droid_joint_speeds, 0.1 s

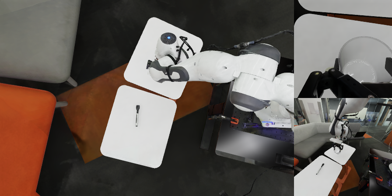R joints 3 46 -12 -109 45 145 42, 584 -64 80, 1 28 -96, 100 2 2, 81. Camera 584 212 1453, 2 -9 -100, -97 -24 0

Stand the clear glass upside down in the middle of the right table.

[0.62, 0.16, -0.46, -0.12, -0.38, 0.39, 0.60, 0.54]
